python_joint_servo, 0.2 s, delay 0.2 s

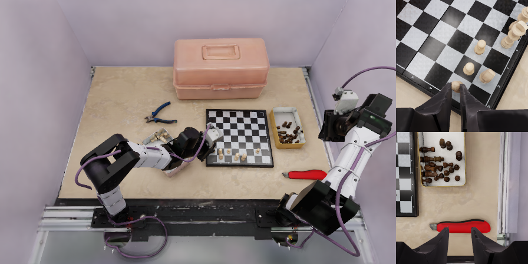R joints -38 70 74 -65 -21 -33, 235 -431 225, 57 0 -82, 0 -100 0, 28. L joints -50 100 42 28 8 6, 264 -48 54, 43 -75 -50, -87 -49 0, 11. Camera -162 13 956, 49 0 -87, -1 -100 0
right.servo_j([-0.669, 1.220, 1.295, -1.130, -0.366, -0.573])
right.gripper.move(0.028)
left.servo_j([-0.875, 1.740, 0.729, 0.493, 0.143, 0.103])
left.gripper.move(0.011)

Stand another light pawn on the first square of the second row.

right.gripper.move(0.029)
left.servo_j([-0.875, 1.759, 0.718, 0.521, 0.139, 0.103])
left.gripper.move(0.000)
